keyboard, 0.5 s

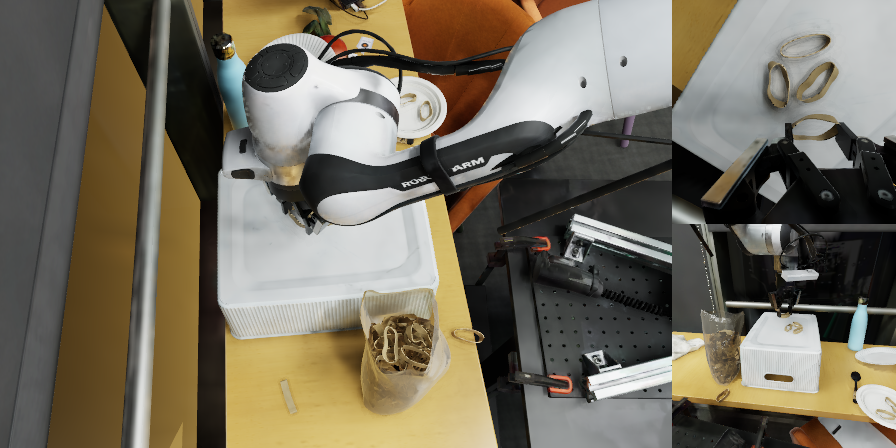R -65 779 396, 1 100 -1, 72 -1 -70, 50. Camera 985, -1 90 44, 100 1 0

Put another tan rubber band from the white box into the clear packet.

> d16 r18 s22 k1 e3 l1 x41
